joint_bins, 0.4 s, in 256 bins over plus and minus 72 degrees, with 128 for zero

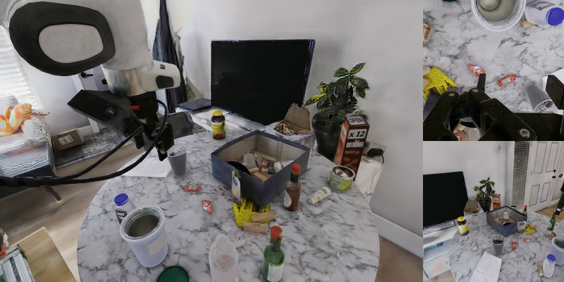R joints 4 -29 -14 -156 7 134 -19, 391 -24 323, 11 18 -98, -11 98 16, 73. Camera 170 -426 572, 65 60 -48, 64 -76 -8

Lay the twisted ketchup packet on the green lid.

134 145 125 133 131 138 118 212
